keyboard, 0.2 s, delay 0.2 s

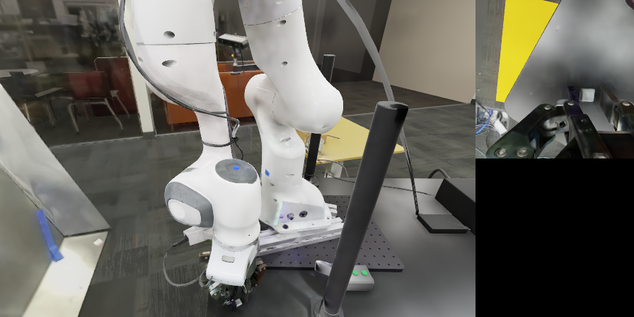R 0 545 347, 0 100 0, 87 0 50, 30. Camera 556, 0 47 88, 100 0 0

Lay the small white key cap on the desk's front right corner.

> a1 r1 w1 x30
